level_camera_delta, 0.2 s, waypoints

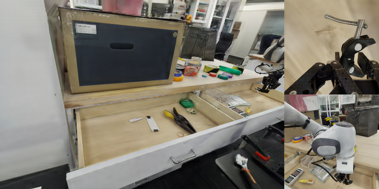R 974 367 935, -2 100 5, 9 -4 99, 33. Camera 311, 5 47 88, 100 -10 0

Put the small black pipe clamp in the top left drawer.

R495494481494499498467
